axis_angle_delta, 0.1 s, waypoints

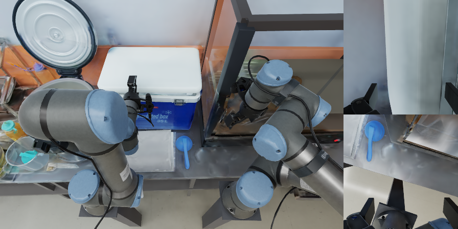R 229 -272 459, 8 3 -100, 34 -94 0, 88. L 463 169 414, 95 0 -30, -30 0 -95, 87. Camera -181 -18 1159, 54 2 -84, 2 -100 -1

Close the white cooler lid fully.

right position: 0.0 0.0 0.0; rotation: 0.62 -0.51 -0.60 0.1
left position: -0.1 0.0 0.0; rotation: -0.16 -0.99 -0.04 0.3; gripper: 8.7
